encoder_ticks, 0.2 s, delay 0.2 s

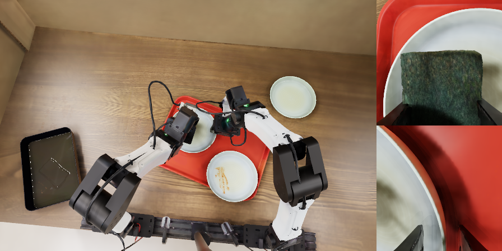R joints 22 121 77 -38 -22 22, 356 -37 21, -1 41 -91, 2 -91 -41, 27. L joints -29 100 48 -5 -10 -12, 358 83 52, 55 -12 -83, -24 -97 -2, 45. Camera 74 51 924, 31 2 -95, 9 -100 1
2294,3425,2928,1616,1797,2299,27,1716,3183,2590,1990,1934,1915,45

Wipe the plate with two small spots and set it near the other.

2297,3426,2932,1610,1805,2300,0,1716,3183,2590,1990,1934,1915,34
